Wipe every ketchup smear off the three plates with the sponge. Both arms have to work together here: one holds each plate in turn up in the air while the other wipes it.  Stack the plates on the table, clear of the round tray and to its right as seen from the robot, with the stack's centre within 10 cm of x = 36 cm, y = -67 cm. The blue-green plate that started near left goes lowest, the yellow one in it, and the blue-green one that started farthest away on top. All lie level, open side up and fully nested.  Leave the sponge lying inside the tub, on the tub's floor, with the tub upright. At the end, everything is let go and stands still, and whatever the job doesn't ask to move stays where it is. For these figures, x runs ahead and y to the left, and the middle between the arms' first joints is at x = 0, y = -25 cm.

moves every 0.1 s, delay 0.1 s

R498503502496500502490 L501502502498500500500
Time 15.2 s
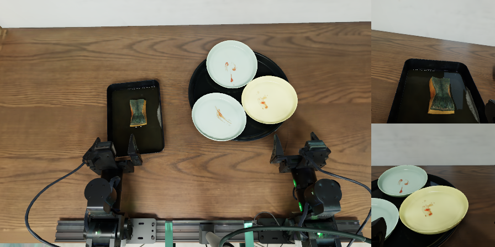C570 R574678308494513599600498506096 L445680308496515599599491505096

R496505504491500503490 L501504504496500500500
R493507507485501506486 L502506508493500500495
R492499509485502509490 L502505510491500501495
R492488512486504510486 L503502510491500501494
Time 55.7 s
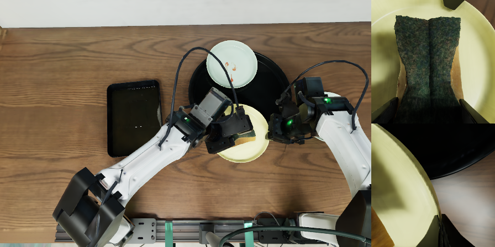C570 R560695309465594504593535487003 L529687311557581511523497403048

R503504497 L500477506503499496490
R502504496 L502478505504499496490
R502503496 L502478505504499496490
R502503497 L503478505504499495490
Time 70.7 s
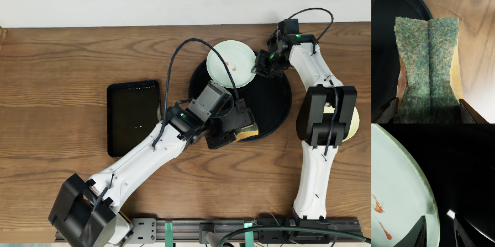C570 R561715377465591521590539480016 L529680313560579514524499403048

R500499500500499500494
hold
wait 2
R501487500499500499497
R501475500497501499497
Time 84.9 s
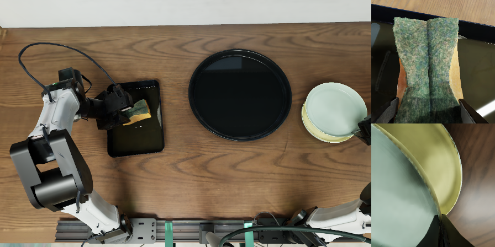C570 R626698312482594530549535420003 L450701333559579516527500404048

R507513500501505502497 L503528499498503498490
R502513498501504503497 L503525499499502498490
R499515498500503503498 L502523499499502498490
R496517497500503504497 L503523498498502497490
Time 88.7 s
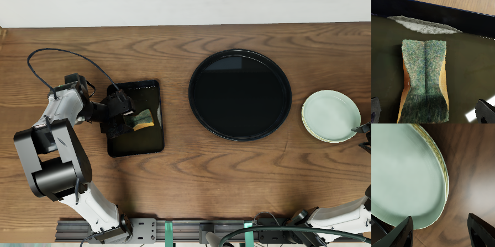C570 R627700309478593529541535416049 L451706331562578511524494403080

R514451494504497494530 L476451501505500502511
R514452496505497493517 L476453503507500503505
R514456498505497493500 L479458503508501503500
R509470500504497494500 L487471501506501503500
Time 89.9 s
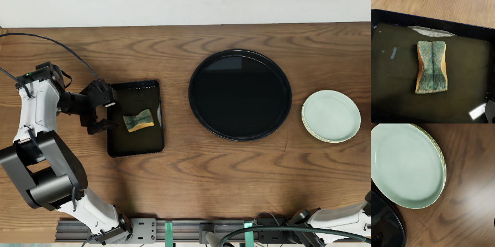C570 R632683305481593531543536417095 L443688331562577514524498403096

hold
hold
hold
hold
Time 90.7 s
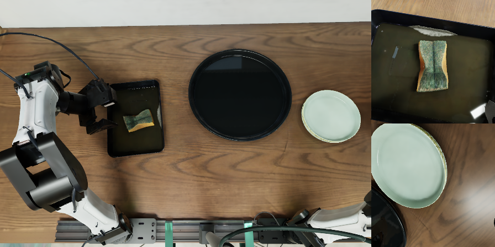C570 R632681306482593531544536418095 L442687331561578514524499403096

hold
hold
hold
hold
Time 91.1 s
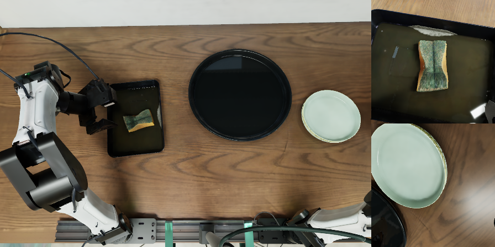C570 R632681306482593531544536418095 L442687331561578514524499403096

hold
hold
hold
hold
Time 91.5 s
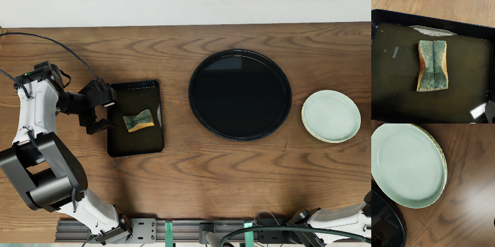C570 R632681306482593531544536418095 L442687331561578514524499403096

done
